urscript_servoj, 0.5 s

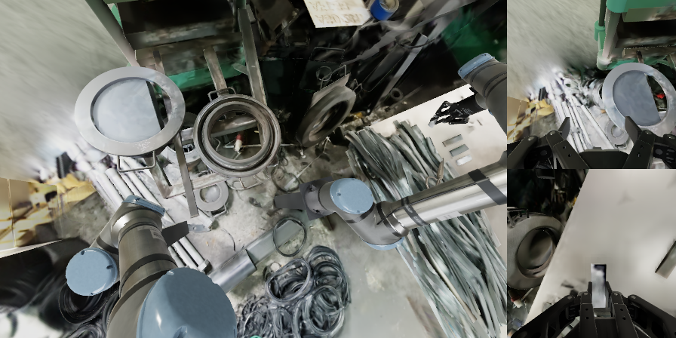R joints -151 -124 -84 -62 90 -6, 208 -1050 68, -1 0 -100, -82 -57 1, 24. L joints -44 -54 -111 -87 71 42, 370 447 405, 44 -1 -90, 0 -100 1, 88. Camera 72 2 759, 16 -16 -97, -26 -96 12
servoj([-2.6434, -2.1707, -1.4604, -1.0902, 1.5686, -0.1130]) # right
rq_move(186) # right
servoj([-0.7701, -0.9380, -1.9402, -1.5134, 1.2384, 0.7378]) # left
rq_move(0) # left

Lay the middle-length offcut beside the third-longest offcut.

servoj([-2.6930, -2.1859, -1.4243, -1.1110, 1.5706, 0.3236]) # right
rq_move(254) # right
